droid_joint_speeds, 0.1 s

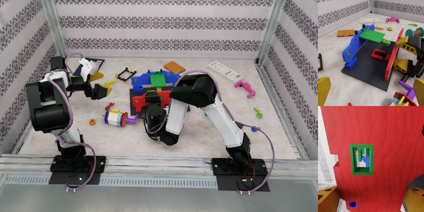R joints 71 127 43 82 63 90, 280 37 87, 99 12 -1, -1 -2 -100, 70. L joints 17 65 39 -28 70 52, 268 225 189, 48 -83 -29, -86 -50 0, 92. Camera -534 -14 820, 73 2 -69, 2 -100 0

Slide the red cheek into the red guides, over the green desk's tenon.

[0.00, -0.01, -0.02, 0.01, 0.00, 0.00, 0.70, 0.00, 0.00, 0.00, 0.00, 0.00, 0.00, 0.00]
